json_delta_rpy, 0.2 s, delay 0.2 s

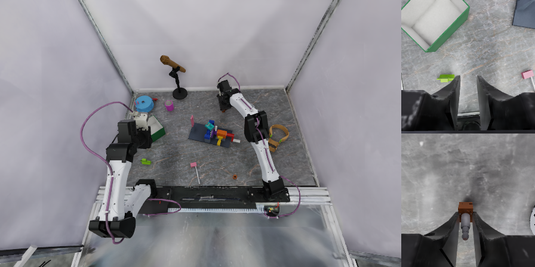R 552 -98 38, 50 10 -86, 22 -98 1, 19. L 216 294 236, 71 -7 -70, -10 -99 -1, 22. Camera -173 0 971, 50 5 -87, 1 -100 -5

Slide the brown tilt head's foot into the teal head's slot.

{"right": {"position": {"x": -13.9, "y": 15.0, "z": 22.8}, "rotation": {"roll": -0.1, "pitch": 0.1, "yaw": 3.4}, "grip": 0.00}}
